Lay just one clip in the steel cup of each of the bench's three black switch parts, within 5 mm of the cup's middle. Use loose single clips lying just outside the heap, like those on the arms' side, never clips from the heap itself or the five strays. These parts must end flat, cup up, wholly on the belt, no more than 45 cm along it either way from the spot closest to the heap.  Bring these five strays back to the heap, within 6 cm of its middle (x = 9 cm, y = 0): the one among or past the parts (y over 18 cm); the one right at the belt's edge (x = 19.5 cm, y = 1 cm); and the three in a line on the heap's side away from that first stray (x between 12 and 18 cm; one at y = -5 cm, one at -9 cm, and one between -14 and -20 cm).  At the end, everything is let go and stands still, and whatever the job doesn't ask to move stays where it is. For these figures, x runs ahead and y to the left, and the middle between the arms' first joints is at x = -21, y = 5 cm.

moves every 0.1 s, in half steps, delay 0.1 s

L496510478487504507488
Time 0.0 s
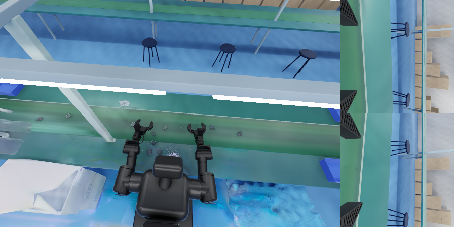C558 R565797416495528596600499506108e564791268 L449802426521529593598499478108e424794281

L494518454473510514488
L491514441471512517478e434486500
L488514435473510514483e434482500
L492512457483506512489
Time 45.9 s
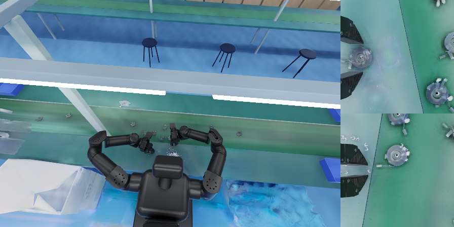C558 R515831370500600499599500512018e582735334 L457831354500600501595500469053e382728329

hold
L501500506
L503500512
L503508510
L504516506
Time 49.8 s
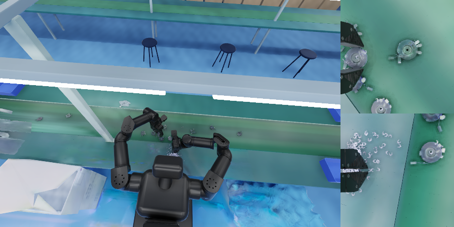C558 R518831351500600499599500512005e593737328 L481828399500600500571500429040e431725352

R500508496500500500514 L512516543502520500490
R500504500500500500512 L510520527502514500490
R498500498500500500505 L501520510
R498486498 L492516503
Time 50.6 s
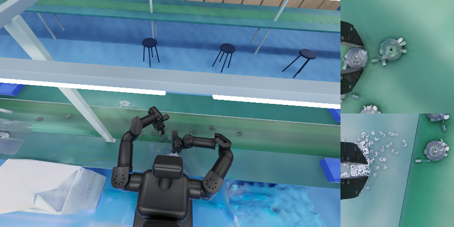C558 R523825351500600498599500512033e597733326 L482833404500600500564500423048e440727353

R569472508502500500530 L498498502500498500505
R563482505500500500520
R561484505500500500530 L500486502
R567486504500500500524 L500476502
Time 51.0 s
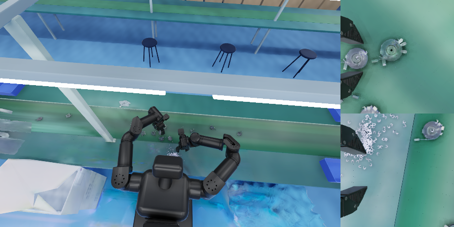C558 R535820352501600499599500512066e606728319 L482833404500600500564500423052e440726353

R563488505500502500518 L502472504
R563490505502502500507 L496458500502500500516e480486502
R561492505 L494448499502500500516e472480502
R556494503 L498448500502500498513
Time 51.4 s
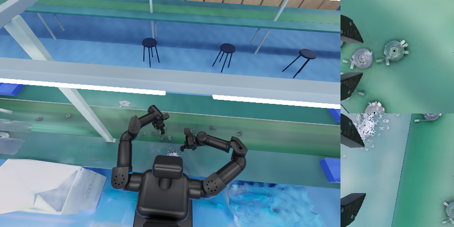C558 R548818352501600499599500512084e612725313 L480826404499600501564501423063e437724353

R541496505 L502462500500500498506
R528496504 L496468498500500498517
R520496502 L492470499500500500516
R518496502 L492472501500500500513
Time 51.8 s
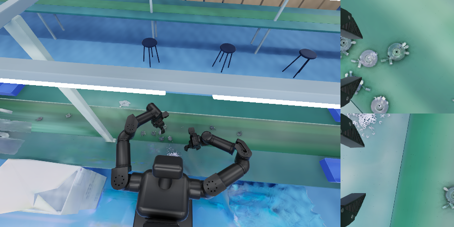C558 R554817353501600499599499512084e616723309 L479819403500600500564501423079e434720353

R516498503 L498476500500500498506
R514498503 L496480498
R512498501 L496482498e494476499
R510498501 L496482498e496472498
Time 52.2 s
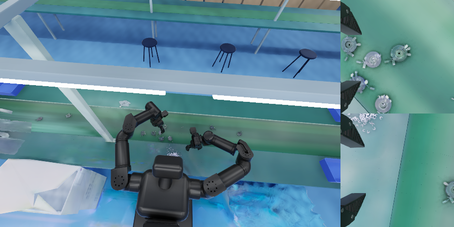C558 R557816353501600499599499511084e617723307 L479816403501600500564499423084e433718353

R510498503 L490482503
R508500503 L494488501
R504500502 L496494500
L496496500
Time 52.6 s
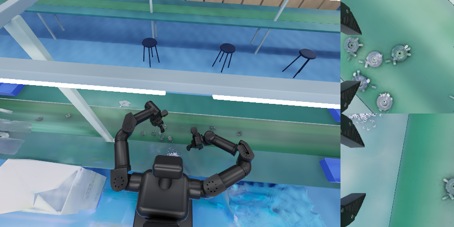C558 R559816353501600499599499511084e617722306 L479814403501600500564500423084e432715353

hold
hold
hold
hold
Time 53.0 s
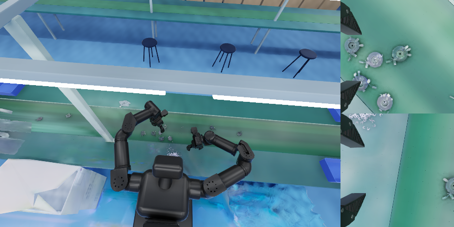C558 R559816353501600500599499511084e617722306 L478813403501600500564500423084e432714353

hold
hold
hold
hold
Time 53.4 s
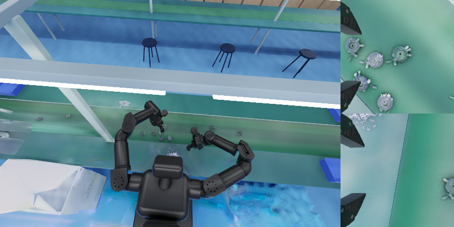C558 R559816353501600500599499511084e617722306 L478813403501600500564500423084e432714353

hold
hold
hold
hold
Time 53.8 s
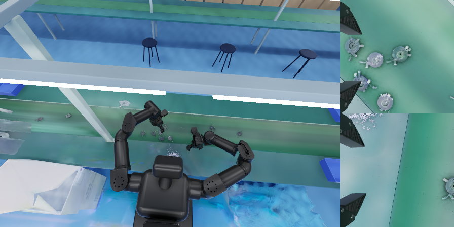C558 R559816353501600500599499511084e617722306 L478813403501600500564500423084e432714353

done
